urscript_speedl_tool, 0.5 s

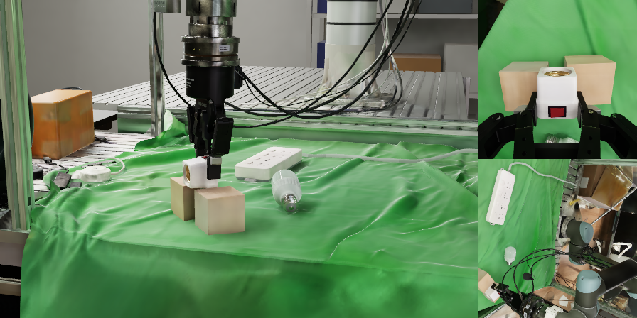R -48 259 1084, -3 100 -1, -39 0 92, 45. Camera 346, 0 22 98, 100 0 0

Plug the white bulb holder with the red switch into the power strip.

speedl(in_tool([-0.003, 0.009, -0.088, 0.00, 0.00, 0.01]), a=5)
rq_move(243)
